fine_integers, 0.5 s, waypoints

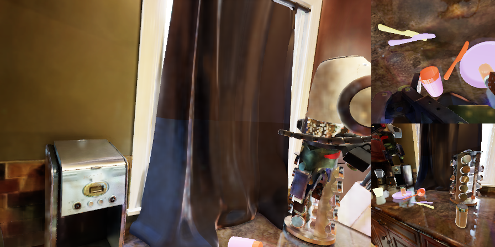R 332 39 293, 13 -11 -99, -9 99 -12, 88. Camera 55 584 517, 84 -53 -10, -52 -85 9
33234,3940,29268,-1475,30068,-1771,8763

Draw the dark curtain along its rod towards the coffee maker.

41375,3510,34392,-1072,28951,21,8763
